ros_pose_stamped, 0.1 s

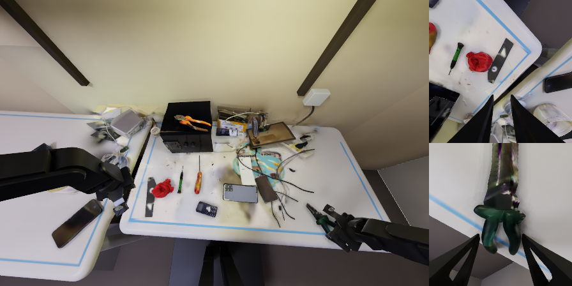R 174 -476 20, -2 -1 -100, 62 -78 0, 76. L 308 346 157, 0 1 -100, -58 82 1, 29. Base. Camera 216 27 662, 50 0 -87, 1 -100 1
right_pose: {position: {x: 0.1742, y: -0.4762, z: 0.0205}, orientation: {x: 0.944, y: 0.331, z: -0.011, w: 0.002}}
right_gripper: {position: 0.0757}
left_pose: {position: {x: 0.3080, y: 0.3456, z: 0.1568}, orientation: {x: -0.303, y: 0.953, z: 0.003, w: 0.001}}
left_gripper: {position: 0.0290}
base: {forward: 0.0000, left: 0.0000, turn_left: 0.000}

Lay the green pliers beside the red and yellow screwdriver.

right_pose: {position: {x: 0.1796, y: -0.4720, z: 0.0189}, orientation: {x: 0.944, y: 0.330, z: -0.005, w: 0.000}}
right_gripper: {position: 0.0507}
left_pose: {position: {x: 0.3082, y: 0.3453, z: 0.1566}, orientation: {x: -0.303, y: 0.953, z: 0.003, w: 0.001}}
left_gripper: {position: 0.0295}
base: {forward: 0.0000, left: 0.0001, turn_left: 0.000}
